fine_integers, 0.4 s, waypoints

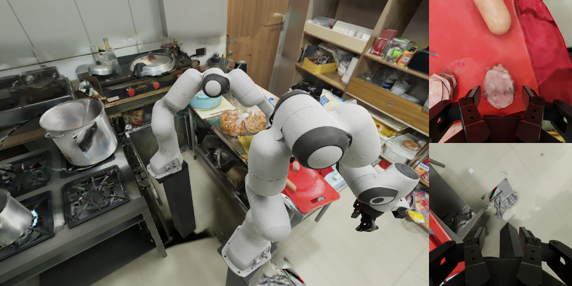R 328 -590 157, 0 0 -100, -77 -64 0, 48. L 450 -157 54, -1 1 -100, -78 62 1, 58. Camera -389 -502 976, 49 55 -67, 74 -67 0
32804,-59003,15701,-28468,13280,-26,4782,44959,-15733,5400,13626,-28254,-188,5805

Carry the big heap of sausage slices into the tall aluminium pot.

32811,-58994,15700,-28443,13302,-31,4781,45128,-16141,2999,13685,-28228,32,5800
